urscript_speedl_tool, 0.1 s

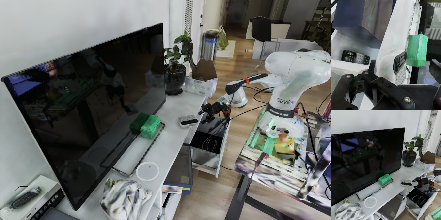R 235 747 1002, -83 37 -42, -34 -93 -14, 87. Camera 1301, 0 56 83, 100 0 0

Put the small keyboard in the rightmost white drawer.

speedl(in_tool([0.000, 0.000, 0.000, 0.00, 0.00, 0.00]), a=5)
rq_move(0)
